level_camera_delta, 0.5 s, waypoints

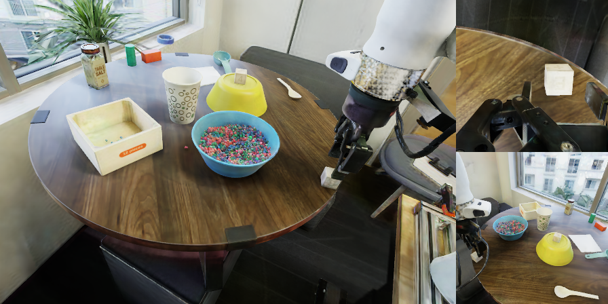R 253 325 361, 1 100 1, -23 1 -97, 58. Camera 376, 8 66 75, 99 -12 0

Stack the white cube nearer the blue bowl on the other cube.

R501531495499498501501
